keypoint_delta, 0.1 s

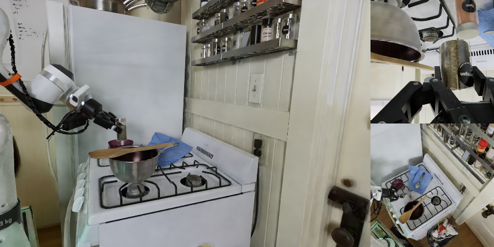R -252 167 811, 83 55 -1, 2 -1 100, 42. Camera 340, 1 16 99, 100 -4 0

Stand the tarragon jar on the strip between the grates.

R469534498498502533498503451
